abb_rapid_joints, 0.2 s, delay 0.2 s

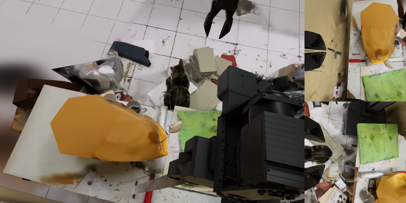R joints 13 -104 14 -63 -49 -44 81, 342 -544 308, 5 48 -87, 99 8 10, 49. L joints 22 167 63 -93 54 62 -80, 438 65 600, 24 9 -97, -97 5 -24, 2. Camera 481 103 1050, 7 -38 -92, -98 -19 0
T_ROB_R: MoveAbsJ [13.1,-104.5,14.5,-63.3,-49.1,-44.4,81.2], vmax, fine, tool0;
T_ROB_R: g_MoveTo 48.7;
T_ROB_L: MoveAbsJ [21.6,166.9,63.4,-93.2,54.1,62.3,-79.9], vmax, fine, tool0;
T_ROB_L: g_MoveTo 1.9;

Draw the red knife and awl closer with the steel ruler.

T_ROB_R: g_MoveTo 49.6;
T_ROB_L: MoveAbsJ [21.5,167.5,63.3,-90.7,52.1,61.0,-82.7], vmax, fine, tool0;
T_ROB_L: g_MoveTo 0.0;
